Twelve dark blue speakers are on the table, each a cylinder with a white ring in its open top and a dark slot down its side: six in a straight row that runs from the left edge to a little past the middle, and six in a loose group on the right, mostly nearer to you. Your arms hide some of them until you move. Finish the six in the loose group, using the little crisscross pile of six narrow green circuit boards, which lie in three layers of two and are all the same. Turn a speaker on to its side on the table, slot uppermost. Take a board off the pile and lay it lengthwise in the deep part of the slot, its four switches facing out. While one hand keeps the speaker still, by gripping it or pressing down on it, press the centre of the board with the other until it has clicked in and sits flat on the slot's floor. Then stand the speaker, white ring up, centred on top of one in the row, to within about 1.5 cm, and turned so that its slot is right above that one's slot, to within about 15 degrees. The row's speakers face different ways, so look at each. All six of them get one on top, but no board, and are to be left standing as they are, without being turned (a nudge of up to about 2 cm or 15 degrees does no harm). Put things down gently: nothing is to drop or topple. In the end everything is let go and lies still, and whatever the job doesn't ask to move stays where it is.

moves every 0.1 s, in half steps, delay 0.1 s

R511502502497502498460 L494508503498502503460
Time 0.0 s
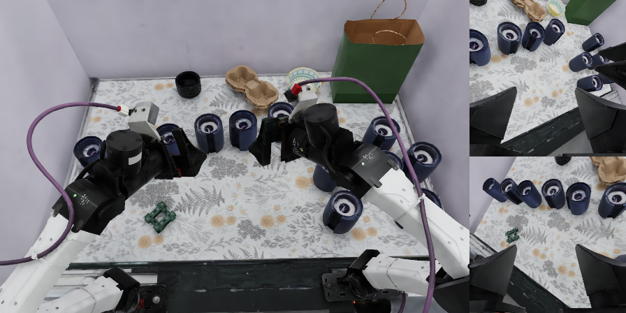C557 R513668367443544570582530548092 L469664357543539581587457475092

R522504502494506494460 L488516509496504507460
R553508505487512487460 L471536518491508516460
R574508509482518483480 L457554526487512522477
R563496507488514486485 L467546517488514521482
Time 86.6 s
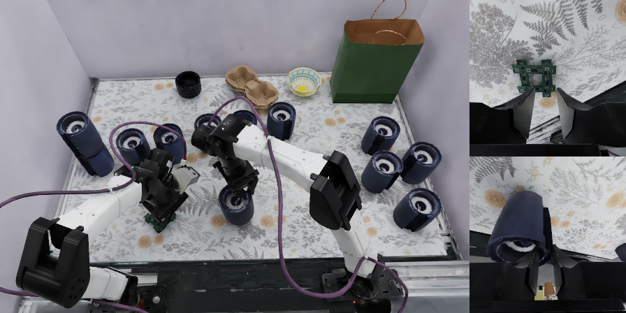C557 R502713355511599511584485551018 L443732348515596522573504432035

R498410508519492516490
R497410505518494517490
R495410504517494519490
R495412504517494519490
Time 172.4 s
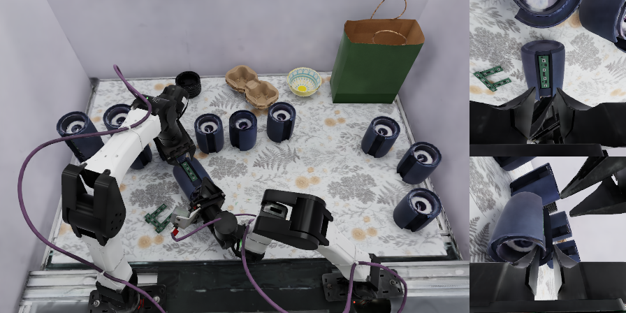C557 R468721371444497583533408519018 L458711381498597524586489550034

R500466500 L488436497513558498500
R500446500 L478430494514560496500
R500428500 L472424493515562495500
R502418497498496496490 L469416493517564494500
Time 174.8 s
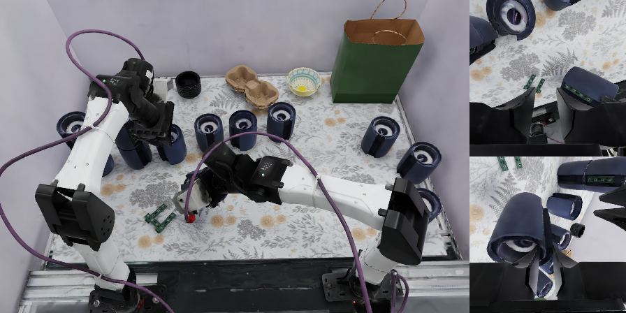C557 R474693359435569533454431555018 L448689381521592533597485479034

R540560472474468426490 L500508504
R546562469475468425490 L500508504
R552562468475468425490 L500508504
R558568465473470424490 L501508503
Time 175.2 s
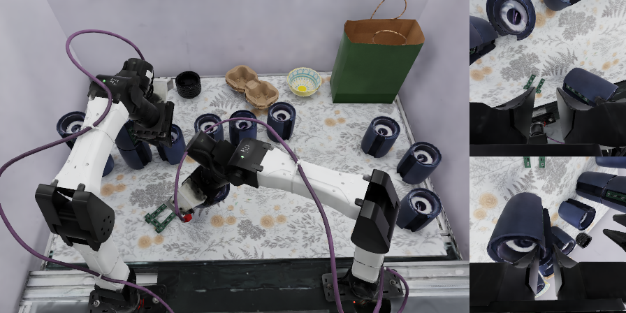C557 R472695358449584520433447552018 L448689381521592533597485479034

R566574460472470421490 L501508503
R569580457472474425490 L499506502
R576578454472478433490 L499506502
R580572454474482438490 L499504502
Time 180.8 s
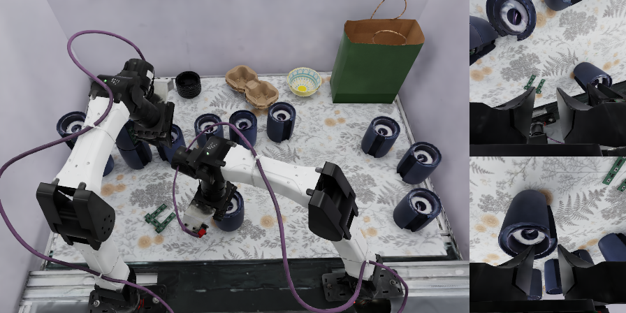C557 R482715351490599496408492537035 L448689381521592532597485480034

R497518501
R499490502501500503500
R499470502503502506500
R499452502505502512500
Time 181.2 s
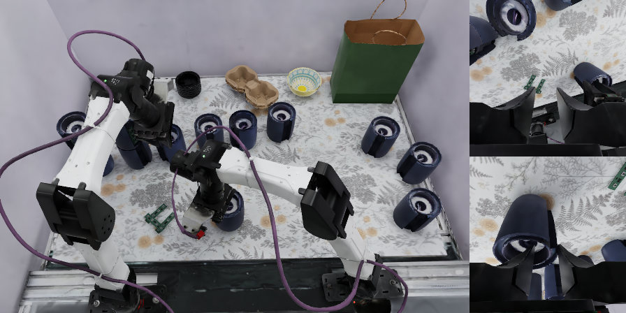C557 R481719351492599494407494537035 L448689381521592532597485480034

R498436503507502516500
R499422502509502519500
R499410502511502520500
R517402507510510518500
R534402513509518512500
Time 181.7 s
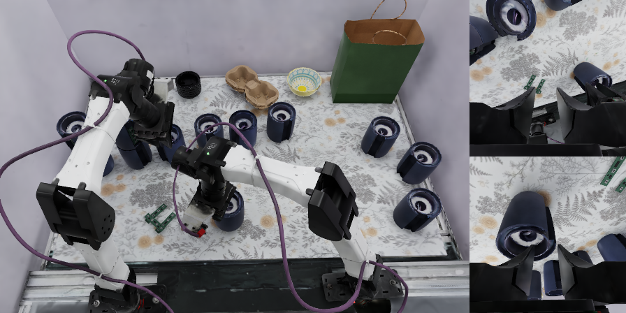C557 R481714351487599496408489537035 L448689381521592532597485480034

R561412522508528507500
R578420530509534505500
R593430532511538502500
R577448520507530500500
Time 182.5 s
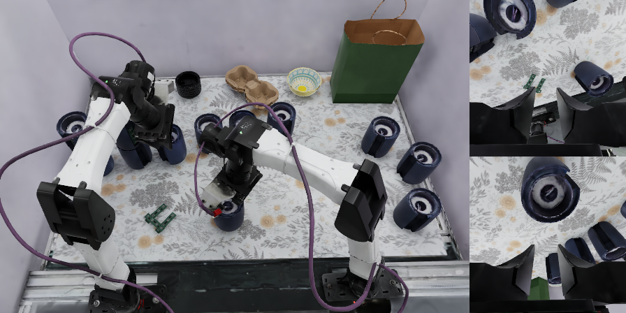C557 R499704357487599500419489558035 L448692380520593530597485480034

R579468528510532499500 L534490481514514496500
R580472526511532497500 L548486470519520495500
R594478530509534496500 L559486458522524494500
R580478526509530496500 L553480469522522494500
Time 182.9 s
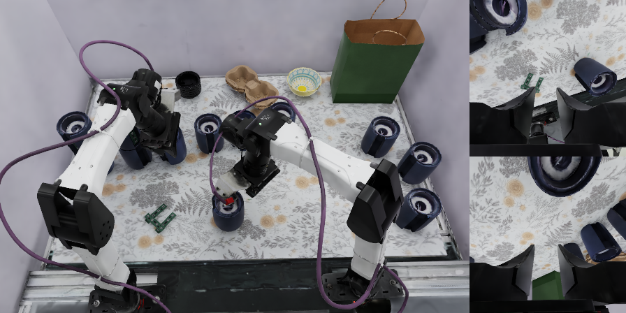C557 R511703362489599502429490570035 L452695376522593529596485475034

R579478528509530496500 L558484472525524494500
R577478527509530496500 L565492469525526494500
R590484528509534493500 L577502457524530495500
R580482526508530495500 L566494467522526494500
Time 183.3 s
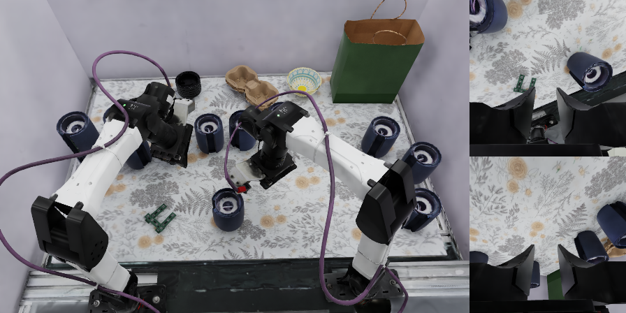C557 R524703367492600504441492580035 L462698367527591531591486462034

R580480526510530494500 L566488471525526494500
R580480526509530493500 L566490471524524491500
R590482528509532493500 L574496460523528493500
R578482525509528493500 L568490468521524492500
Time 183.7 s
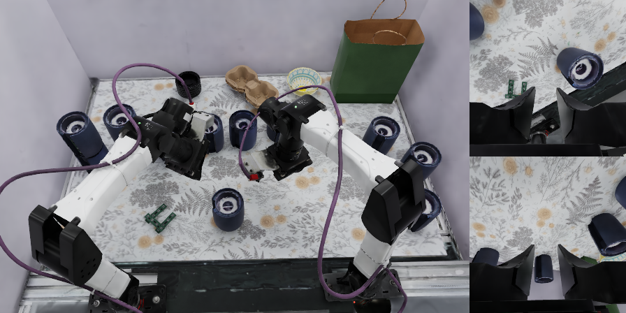C557 R534703371494600505452493587035 L469700362532589532586487451034

R577482522509528493500 L569486469524524491500
R576482524507528492500 L569486469524524491500
R588482528507532492500 L577490460524526491500
R576482524507528492500 L566486467519522491500
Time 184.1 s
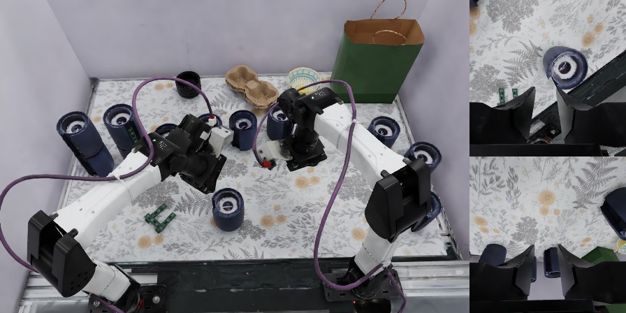C557 R545704375497600506464493593035 L479702355537587533578490438034

R576484524504528489500 L564488470520522489500
R576486529504528489500 L563490472520520489500
R586488535503534488500 L569494466522524490500
R574486532502530489500 L561488471519520488500
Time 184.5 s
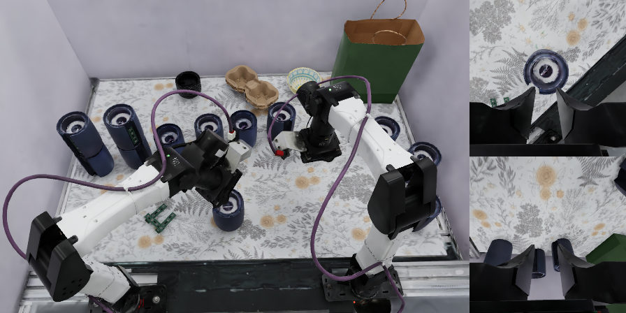C557 R556704379500600506477494597035 L488704348542585532569493428034

R573482534504528489500 L552492479519518488500
R568480531503526490500 L542498488516514489500
R571480533504528489500 L539502488518514490500
R564482529502524489500 L538496490516514489500
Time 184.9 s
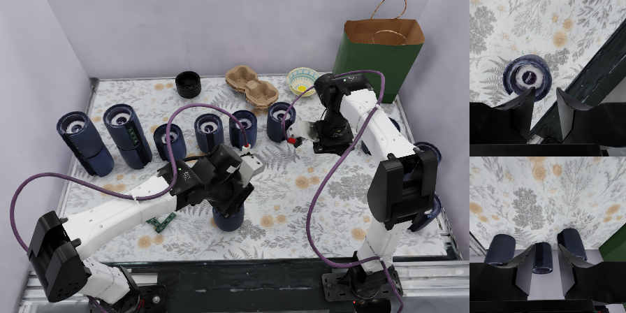C557 R567705384503600505491495599035 L494707343546583531562494422034

R554484523502522489500 L531492495515512490500
R543482518502518489500 L523490504513508489500
R539480516503516490500 L520490505512508491500
R539480513503514490500 L517492503511506493500
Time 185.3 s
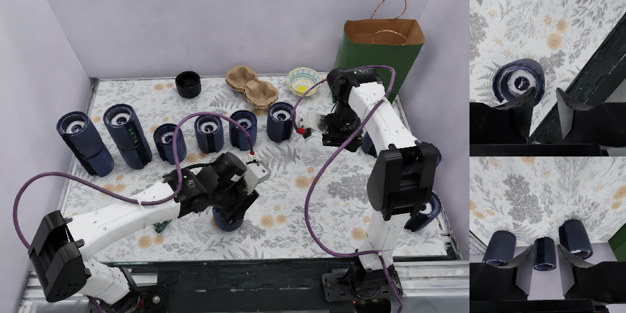C557 R574706388506600504501496600035 L497710342549582531559495419034

R533480510502512492500 L517488503511506493500
R527480509502510492500 L515488502511506493500
R524480510502510492500 L513486501509506493500
R525480508502510492500 L512484503509506493500
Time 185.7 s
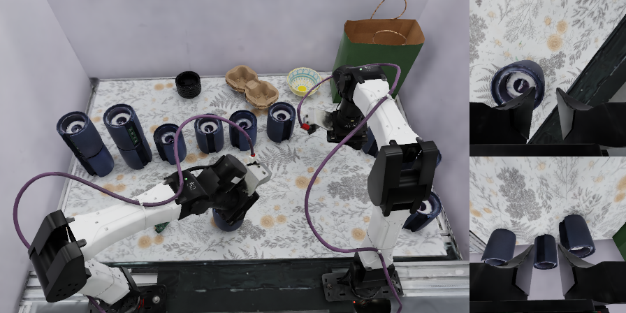C557 R578706390507600503505497600035 L497711342549581532558496419034

R527480509503512490500 L512480503509506493500
R525480508503510490500 L513480501509506493500
R520478505502508492500 L513480501509506493500
R517478503504506493500 L512482500509504493500
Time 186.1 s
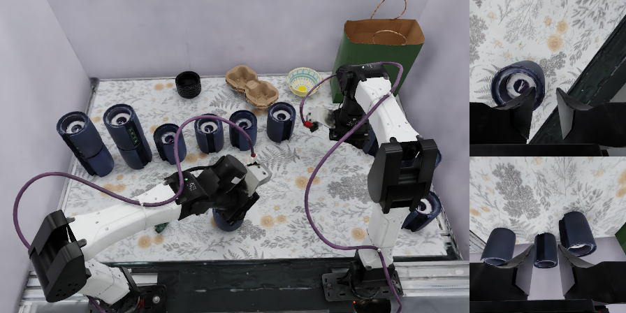C557 R580706391508600503508497600035 L498711342550580532557497418034

R513478501504506493500 L509484501506504494500
R513478501504506493500 L503488502
R511480502504504493500 L501496503
R511480502504504493500
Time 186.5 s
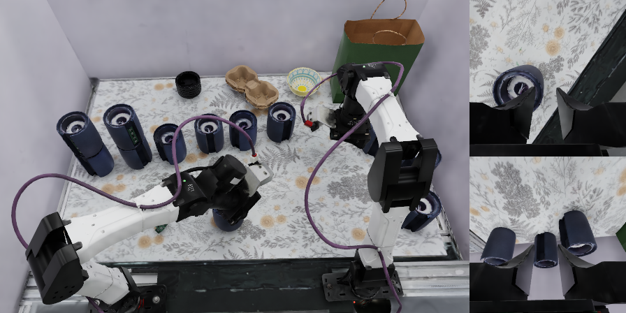C557 R580706391508600502509497600035 L499709342553578533556498417034

R509482501503504495500
R507484500503504495500
R505490499
R503496499
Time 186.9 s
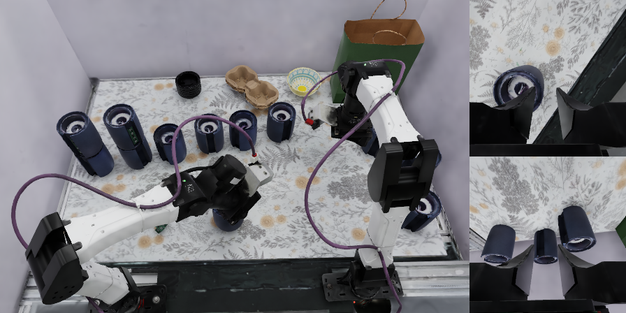C557 R582704391510599504510495599035 L499709342553578533556498417034

hold
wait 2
R510496503 L492508502498500503500
R523494504 L485512505
R550496513 L481514505497502505500
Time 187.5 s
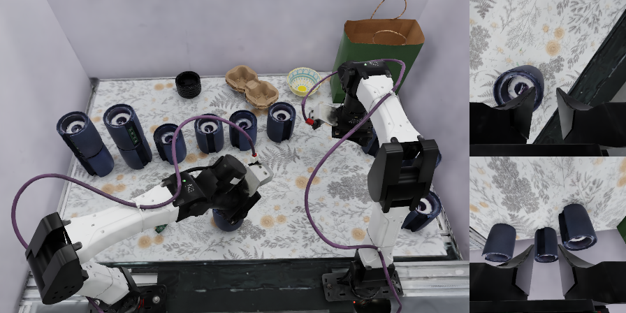C557 R582703391511599504511495599035 L499709342553578533556498417034

R572498524 L478518506496502507500
R563504523 L482514503497502505500
R563518530496492502500 L485514498495504504500
R560528533495490501500 L490514494495502504500
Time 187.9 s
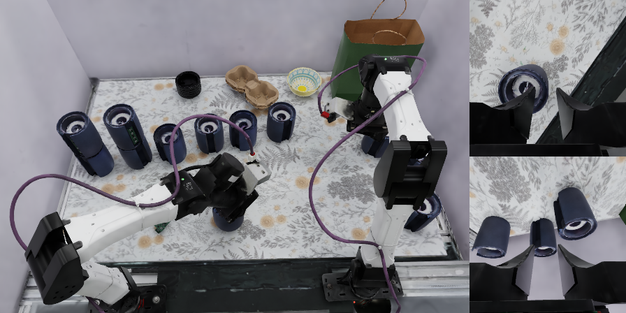C557 R595702394512599506516493598035 L497710344552578534555500417034

R557526538495490501500 L490510494495502504500
R558534536496490502500 L491508495495502504500
R555540533496490502500 L491508495495502504500
R538542522496490502500 L491508495
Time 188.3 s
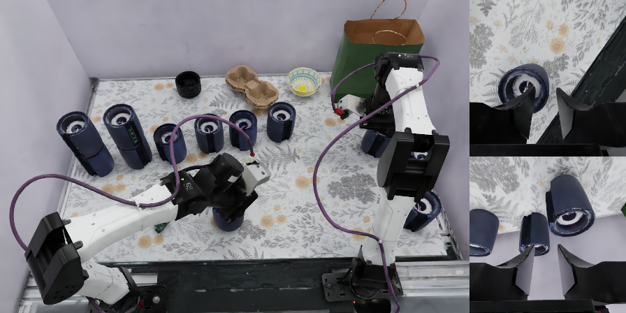C557 R603704398512599504515494599035 L497710344552579533555500416034

R522542522499490502500 L493508496
R505530519502490501500 L496512495495500504500
R498524515502492501500 L499518497495500504500
R495524509499494502500 L500524500494500506500
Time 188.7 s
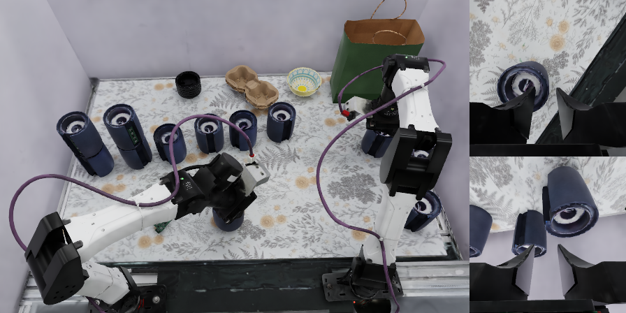C557 R608707400512599504513494599035 L496711343551580532554499416034

R495526504496494502500 L500532500493500508500
R494526503496494502500 L500536500492498509500
R495526501496494502500 L500536500492498509500
R495522501496494502500 L500532500493498508500
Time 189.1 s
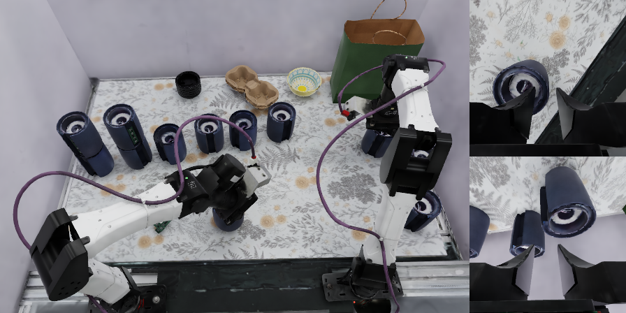C557 R608708400512599504513494599035 L496714343549582530554498416034

R496514502 L500528500493498508500
R497508505 L500520500497498505500
R496506502 L500514500
R497504501 L500508500
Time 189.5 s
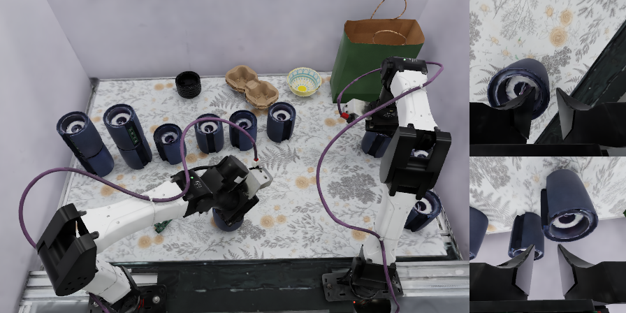C557 R608710401512599504511495599035 L496717343546584528554498416034

L500508500
L500508500
L500508500
L500506500499498502466
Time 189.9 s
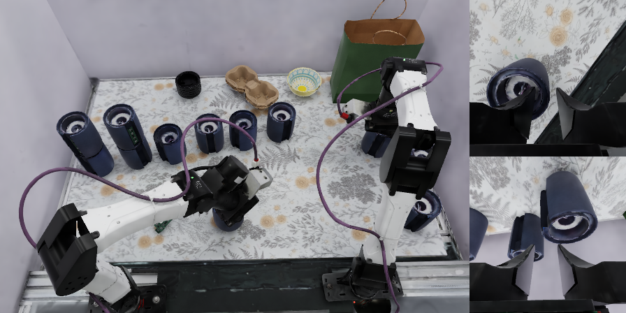C557 R607710401511599504511495599035 L496718343546585527554498416034

L502502501500500500466
L502500501500500500479
L503500499498500499483
L503500499498500499483
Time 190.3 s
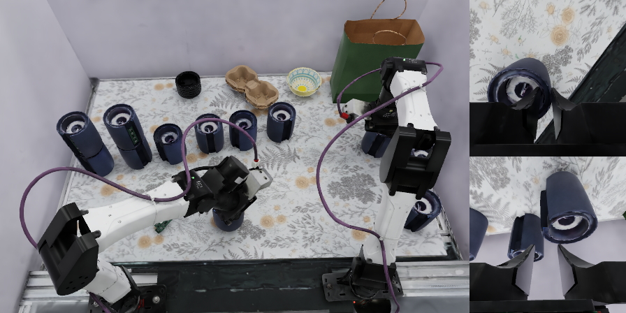C557 R607710401511599504511495599035 L496718343545585528555498416017

L503500499498500499483
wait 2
L503486499
L503470499
L503450499501500498490
L503428499
L498408503503494495490
L498388515508490491490
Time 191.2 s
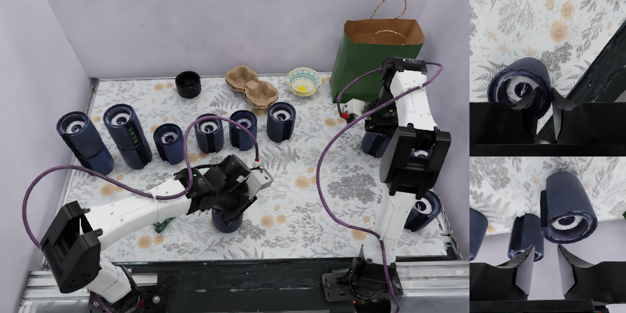C557 R607710401511599504511495599035 L494718341541588524555497416017

L495374544514480485490
L489364570521470480490
L483368580524466479490
L472376588525464482490
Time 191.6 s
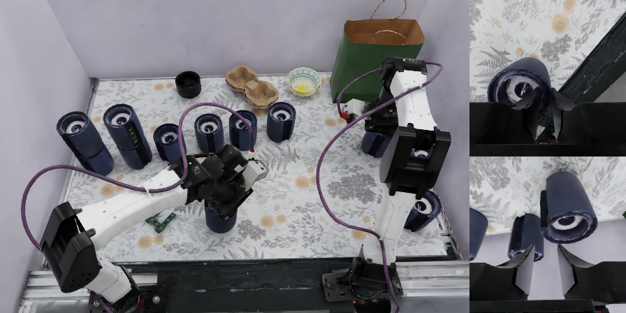C557 R607710401511599504511495599035 L491710343538590523562494422017

L464382588524464484490
L461382591525464485490
L473396577524472486490
L474398580526474487490
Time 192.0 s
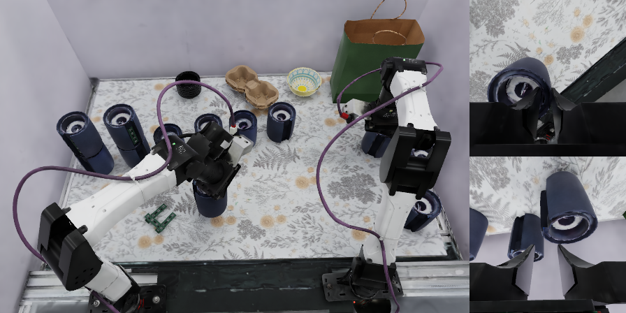C557 R607710401511599504511495599035 L485701352535589530574493434017

L473398582526472487490
L467392592525468485490
L473396582527474486490
L471394585529474487490
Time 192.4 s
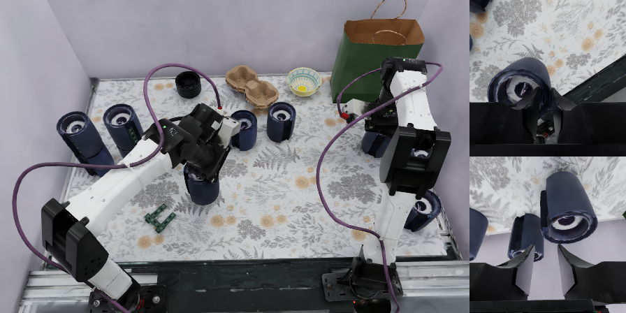C557 R607710401511599504511495599035 L479696362530589535584493446017

L469394584528474488490
L462392592528472488490
L467398580529476489490
L462398580529476489490
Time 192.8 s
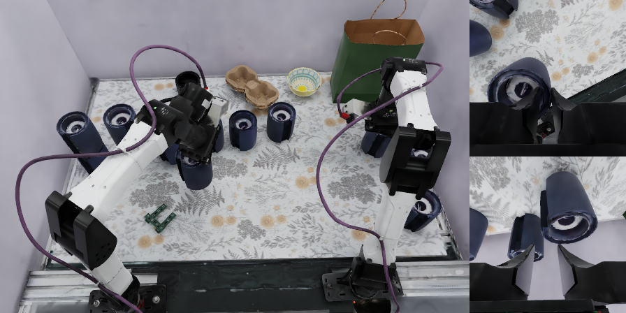C557 R607710401511599504511495599035 L475691371527588538589492455017

L459398578528474491490
L454394586528470491490
L461402577530476492490
L455406576532474493490
